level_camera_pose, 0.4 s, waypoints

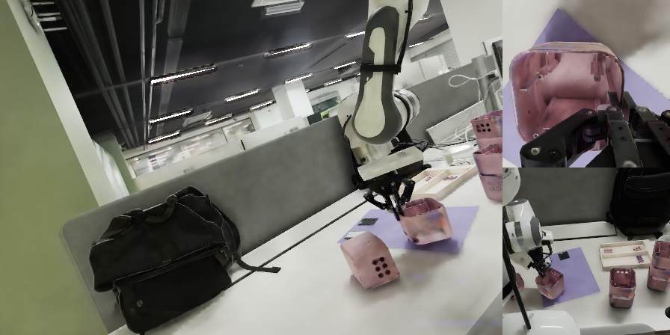R 309 311 659, 6 100 -3, -97 6 24, 4. Camera 399, -3 7 100, 93 36 0
R577578415506600497403506524004

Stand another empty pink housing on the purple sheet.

R580580415505600498404505528000
